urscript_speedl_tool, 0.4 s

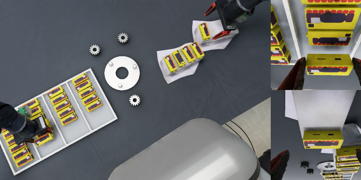R 268 803 378, -40 91 -10, 25 0 -97, 85. L -330 861 -16, 15 95 -27, 87 0 50, 60. Camera 919, 0 98 18, 100 0 0

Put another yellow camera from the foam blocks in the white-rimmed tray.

speedl(in_tool([0.009, 0.000, 0.015, -0.02, 0.00, -0.04]), a=5) # right
rq_move(1) # right
speedl(in_tool([-0.002, 0.007, 0.019, 0.00, 0.00, 0.00]), a=5) # left
rq_move(117) # left
